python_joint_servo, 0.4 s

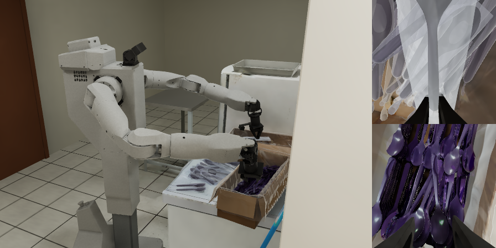R joints -70 -48 72 62 -14 -15 73, 749 -317 176, 13 42 -90, 99 -13 8, 42. L joints 78 38 -89 -58 -32 -47 62, 786 299 135, 17 4 -99, -29 96 -1, 10. Torso joints -168. Base. Head 6 55. Camera 688 -1645 917, -17 92 -34, 98 18 0
right.servo_j([-1.214, -0.834, 1.254, 1.090, -0.242, -0.258, 1.276])
right.gripper.move(0.042)
left.servo_j([1.367, 0.664, -1.560, -1.017, -0.564, -0.826, 1.074])
left.gripper.move(0.010)
torso.move(-0.168)
base.move(0.000, 0.000, 0.000)
head.move(0.100, 0.957)

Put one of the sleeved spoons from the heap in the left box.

right.gripper.move(0.043)
left.servo_j([1.347, 0.651, -1.568, -0.992, -0.583, -0.826, 1.051])
left.gripper.move(0.022)
head.move(0.100, 0.959)
